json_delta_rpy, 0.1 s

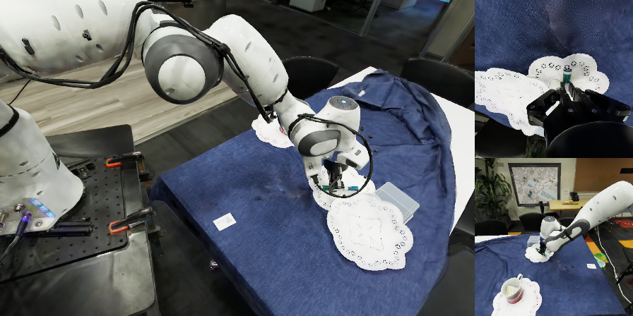R 800 -130 23, 25 -11 -96, 39 92 0, 17. Camera 249 -473 677, 31 62 -72, 93 -37 9

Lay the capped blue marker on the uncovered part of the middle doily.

{"arm": {"position": {"x": 0.1, "y": 0.6, "z": -0.1}, "grip": 0.00}}
